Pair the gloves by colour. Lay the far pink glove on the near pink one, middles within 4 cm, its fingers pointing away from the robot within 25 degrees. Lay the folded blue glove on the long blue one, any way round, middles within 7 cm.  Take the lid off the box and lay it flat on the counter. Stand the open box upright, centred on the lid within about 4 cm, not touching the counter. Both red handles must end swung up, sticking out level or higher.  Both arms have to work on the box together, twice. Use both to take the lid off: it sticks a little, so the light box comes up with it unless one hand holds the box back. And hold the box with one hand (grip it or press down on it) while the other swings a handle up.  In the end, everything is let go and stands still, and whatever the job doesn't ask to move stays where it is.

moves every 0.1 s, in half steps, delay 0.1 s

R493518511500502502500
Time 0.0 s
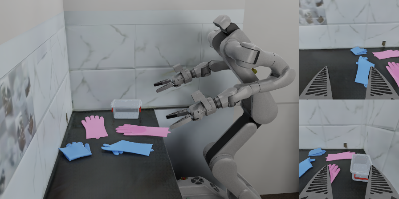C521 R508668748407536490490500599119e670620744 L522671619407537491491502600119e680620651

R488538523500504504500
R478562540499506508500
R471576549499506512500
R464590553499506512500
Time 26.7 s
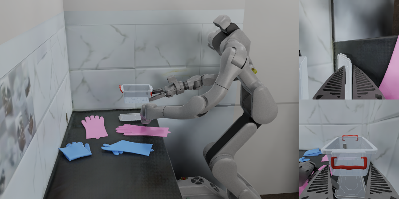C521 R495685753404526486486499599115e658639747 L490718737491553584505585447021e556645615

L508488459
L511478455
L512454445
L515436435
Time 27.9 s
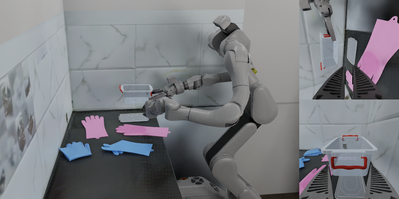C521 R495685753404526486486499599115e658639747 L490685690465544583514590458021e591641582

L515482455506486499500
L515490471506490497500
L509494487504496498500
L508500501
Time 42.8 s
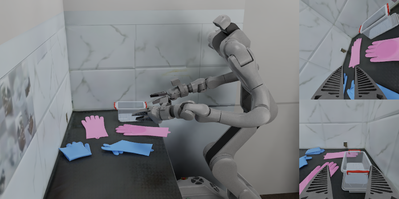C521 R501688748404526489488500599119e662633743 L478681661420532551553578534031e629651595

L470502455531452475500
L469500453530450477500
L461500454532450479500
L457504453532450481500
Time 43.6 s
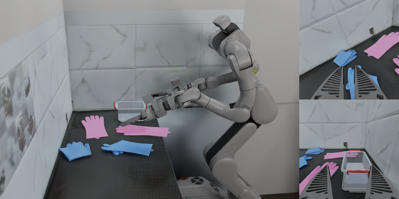C521 R501688748404526489488500599119e662633743 L463686644411544505523536590031e618666631

L424538476529446495500e407486601
L422540480528446497500e402476589
L423540484526448499500
L422534494526450501500
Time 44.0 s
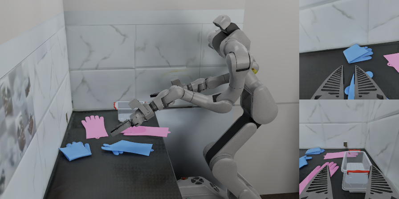C521 R501688748404526489488500599119e662633743 L447696636417550475480515597031e597664653

L433526489520458500500
L441516486514466499500
L455508489510476499500
L465502492508484501500
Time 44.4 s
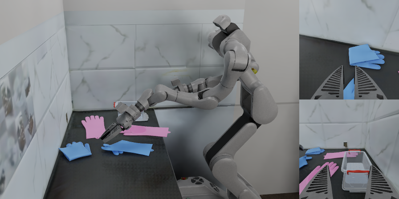C521 R501688748404526489488500599119e662633743 L436703633428556460453503588031e579659653

L480500498504492502500
L492496501
hold
hold
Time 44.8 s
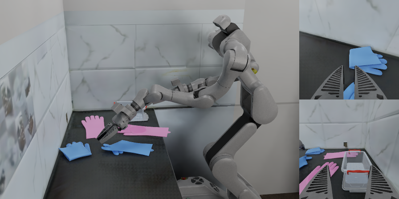C521 R501688748404526489488500599119e662633743 L432703633429556457448500586031e574657653

hold
L483508490
L466516480
L447522468
L433526463e432472437
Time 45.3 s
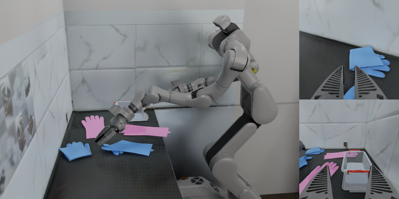C521 R501688748404526489488500599119e662633743 L428706630430557457448500585031e570656649

L435522463e429466430
L443516448
L456514463
L466514478
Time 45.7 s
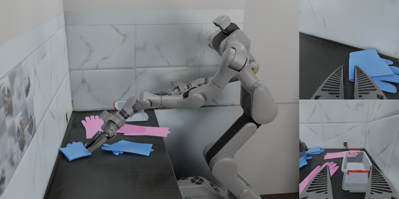C521 R501688748404526489488500599119e662633743 L418712624430557457448500586031e559650640

L483520490
L492522495e480482478
L498522500e484486478
L502518484
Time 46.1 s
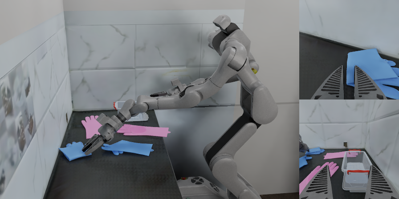C521 R501688748404526489488500599119e662633743 L413716623429557458449499586031e553646636

L503512490
L504508496
L504508496
L504508496
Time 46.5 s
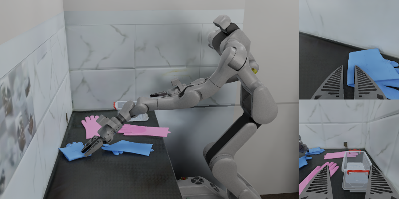C521 R501688748404526489488500599119e662633743 L413717622429556457448500586032e552645635

L504508498
L504508498
L504506498
L504506498
L504506498
L504508498
L504506498
L504506498
L504506498
L504506498500500498468
L504506498500500498468
L502504498500500498489
L502504500500500498492
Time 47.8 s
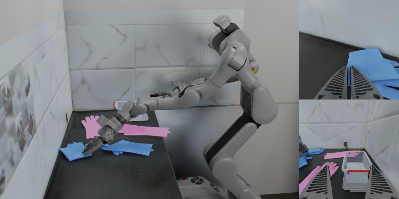C521 R501688748404526489488500599119e662633743 L413717622429556457448500586008e552645635

L502502500500498498492
L502502500500498500492
hold
hold
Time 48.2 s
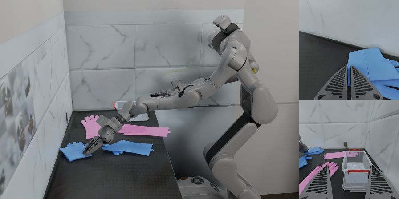C521 R501688748404526489488500599119e662633743 L413718621430556457448500585008e552645635

hold
hold
L497482508511502507492
L495466514523502512492
L492442523536502522492
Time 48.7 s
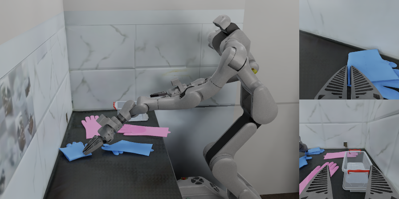C521 R501688748404526489488500599119e662633743 L413716623428557460448494585008e555647634

L486426535545504529492
L487420545549506531492e554536485
L487418553551506531492e546528485
L490422555551506527492
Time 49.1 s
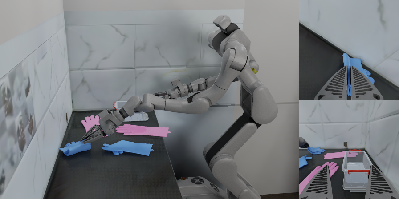C521 R501688748404526489488500599119e662633743 L411703630418553479454460580008e565655633

L492424561553508528492
L496428578552510523492
L500436578549508517492
L508428579533508507492e508504503
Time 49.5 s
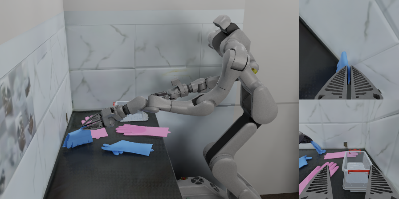C521 R501688748404526489488500599119e662633743 L409687645408539504470423556008e572659635

L519422574518510498492e498500496
L532428545509510495492
L540434542504510496492
L563450535502510498492
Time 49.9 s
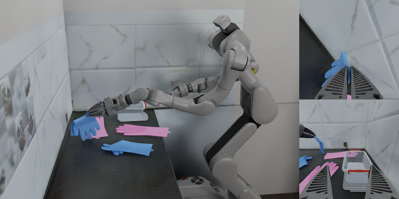C521 R501688748404526489488500599119e662633743 L415674658410540516471416546008e574660636

L581462530502512500492e553522475
L606476523500512502492e576528464
L620488506496512502492
L629498515498516500492
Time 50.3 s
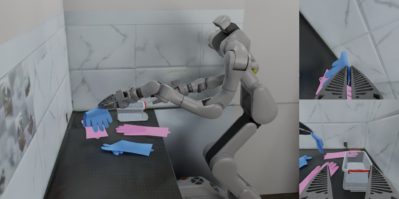C521 R501688748404526489488500599119e662633743 L433667665412540525476415548008e585664634

L629502517498516500492
L613508516498514500492
L597512512498514500492e584504468
L576520500500508502492e580498468
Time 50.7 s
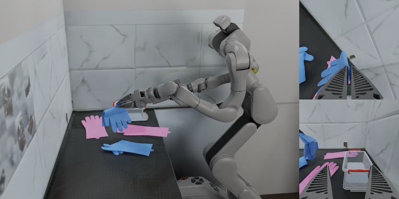C521 R501688748404526489488500599119e662633743 L454667668414540533480416550008e602667632

L560530488502502504492
L549544477503500506492
L542554466505498509492
L537558456503498508492
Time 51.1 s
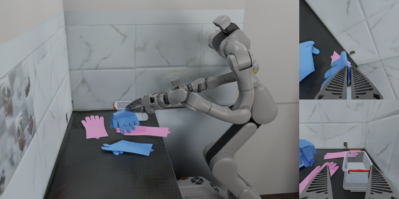C521 R501688748404526489488500599119e662633743 L467672667415536538486414549008e618666627

L531560449499500508492
L525556436497500508492
L520554426497500506492
L517562409492500503492
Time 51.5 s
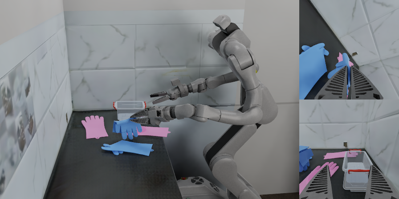C521 R501688748404526489488500599119e662633743 L474684655412529538492412547008e632662620

L517570397486500501492
L514576399478500498492
L512580407474500497492
L508572426470500497492
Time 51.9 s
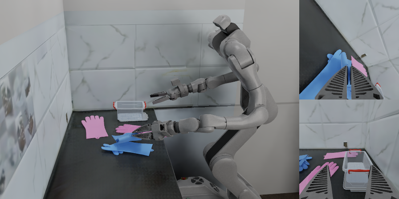C521 R501688748404526489488500599119e662633743 L477696637412532536492417555008e635658611

L506564440466498497492
L504542464474500497492
L502528478480500498492
L499512490488500501492
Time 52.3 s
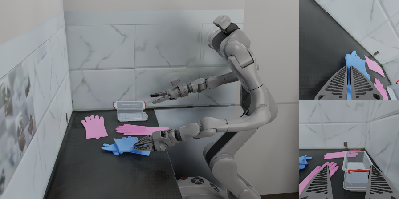C521 R501688748404526489488500599119e662633743 L479710625413541527489431571008e635655605

L496500496
L496496500
L496496500
L496496500
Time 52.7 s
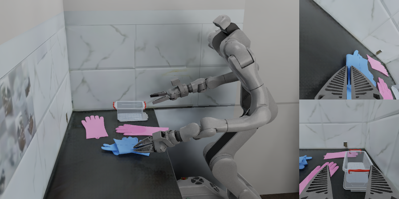C521 R501688748404526489488500599119e662633743 L479712624413542526489433573008e635655605

L496496500
L498496500
L498496500
hold
R486496482500500498460 L498498500500500500524
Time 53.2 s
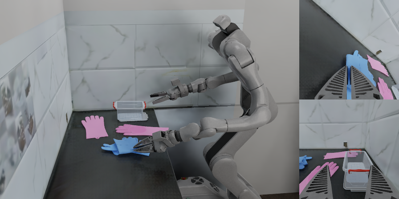C521 R501688748404526489488500599119e662634743 L479711624413542526489433574008e635655605

R469490465500498496460 L498498500500500500524
R444478440503498492460 L500498500500500500518
R426472422503496488460
R414468415501496488467
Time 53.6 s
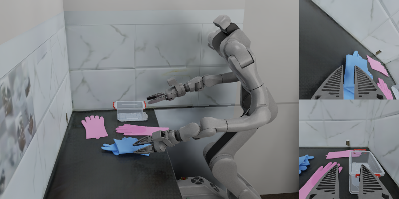C521 R496687741406531488488500599065e659637742 L479711624413542526490433574031e635655605

R410468412503496488491
R406476414503494488500 L508486485
R404484414503494486500 L513468467
R402502416504494484500 L524452466486504503500
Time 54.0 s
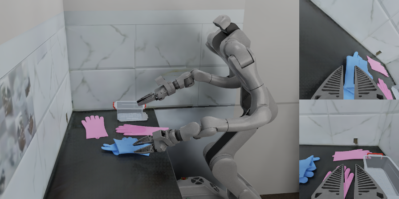C521 R479685720411543485483500598031e638654736 L479709621413542525489433574031e636654604

R402516418504494482500 L529442469474506503500
R406530420506494483500 L535434473457508506500
R408536420506492481500 L538428478445510506500
R413540425506492481500 L540424480443510508500
